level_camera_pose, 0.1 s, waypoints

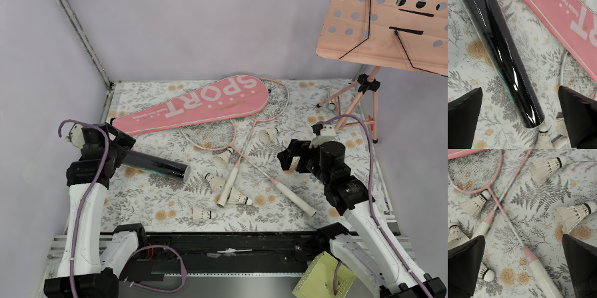R 199 765 428, -33 43 84, 92 33 20, 87. L -345 739 432, -29 66 69, 58 -45 68, 87. Camera 955, -2 86 51, 100 3 0
R550691357467543584592533520087 L414685358471566569558455568087

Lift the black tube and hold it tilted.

R532683361442540570581522555087 L415696363484587547547465581087
